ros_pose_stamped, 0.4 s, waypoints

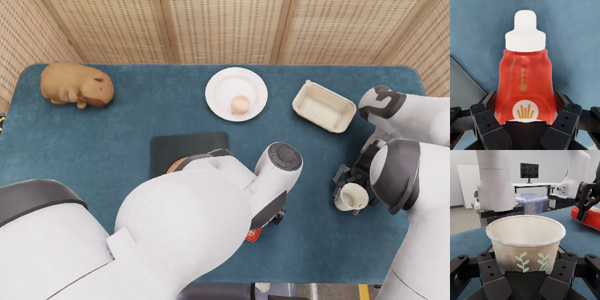R 349 -341 42, -84 53 -16, 53 85 0, 57. L 305 -83 25, -19 9 -98, -42 -91 0, 73. Camera 172 -10 876, 35 2 -94, 7 -100 0
right_pose: {position: {x: 0.3490, y: -0.3410, z: 0.0424}, orientation: {x: -0.211, y: -0.731, z: -0.180, w: 0.624}}
right_gripper: {position: 0.0573}
left_pose: {position: {x: 0.3055, y: -0.0834, z: 0.0246}, orientation: {x: -0.972, y: 0.212, z: 0.102, w: 0.023}}
left_gripper: {position: 0.0729}

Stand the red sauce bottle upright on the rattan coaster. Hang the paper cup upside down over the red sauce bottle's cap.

right_pose: {position: {x: 0.3487, y: -0.3402, z: 0.0783}, orientation: {x: -0.211, y: -0.731, z: -0.180, w: 0.624}}
right_gripper: {position: 0.0572}
left_pose: {position: {x: 0.3045, y: -0.0837, z: 0.0583}, orientation: {x: -0.972, y: 0.212, z: 0.102, w: 0.021}}
left_gripper: {position: 0.0330}
